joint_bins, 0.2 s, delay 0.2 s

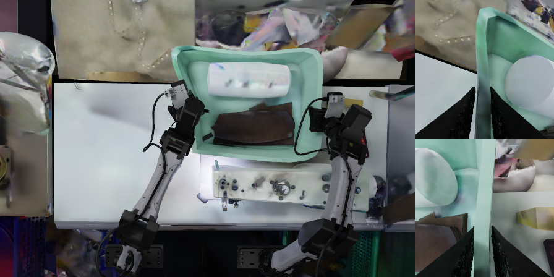R joints -21 131 106 -39 -21 -15, 529 -381 69, 52 19 -83, 3 -98 -20, 28. L joints -23 135 109 -24 -17 -39, 576 49 74, 68 2 -74, 28 -93 23, 27. Camera 462 -12 1098, -3 -1 -100, 1 -100 1

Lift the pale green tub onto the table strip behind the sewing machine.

128 128 129 130 128 129 165 128 128 129 126 128 128 158
